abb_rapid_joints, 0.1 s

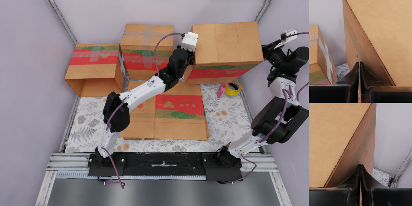R joints -35 98 79 29 -58 4, 476 -445 359, 90 43 8, 43 -90 5, 0. L joints -50 122 112 14 -25 3, 471 -130 355, 91 -41 7, -41 -91 -1, 0. Camera -113 29 855, 49 2 -87, 0 -100 -2
T_ROB_R: MoveAbsJ [-34.5,98.4,78.8,28.9,-58.4,4.5], vmax, fine, tool0;
T_ROB_R: g_MoveTo 0.0;
T_ROB_L: MoveAbsJ [-49.8,121.9,112.5,14.3,-25.2,3.0], vmax, fine, tool0;
T_ROB_L: g_MoveTo 0.0;

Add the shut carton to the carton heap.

T_ROB_R: MoveAbsJ [-30.0,105.8,85.8,38.2,-57.1,8.6], vmax, fine, tool0;
T_ROB_L: MoveAbsJ [-47.2,129.4,121.9,19.7,-15.4,7.4], vmax, fine, tool0;
